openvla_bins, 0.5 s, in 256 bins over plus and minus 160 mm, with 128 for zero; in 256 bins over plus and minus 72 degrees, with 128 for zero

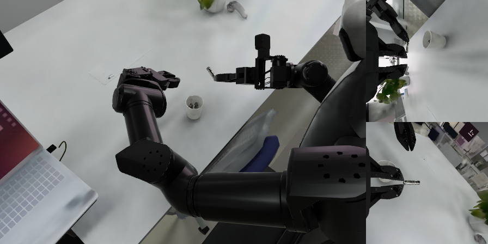R 129 -161 1049, -64 -5 76, 77 -4 64, 10. L -28 -158 1011, 51 -21 84, -77 -54 33, 16. Camera 936, 0 -53 -85

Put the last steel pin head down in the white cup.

101 141 99 77 126 138 0 128 128 128 128 128 128 40
